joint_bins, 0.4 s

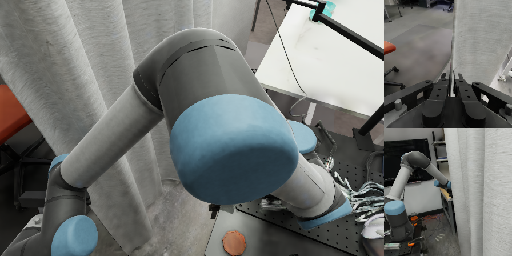R joints -144 -52 97 -110 -149 118, 514 278 100, 33 -82 -47, -93 -37 -1, 5. Camera 96 429 734, 24 -58 -78, -92 -38 0

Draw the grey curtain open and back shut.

128 128 127 130 129 128 102
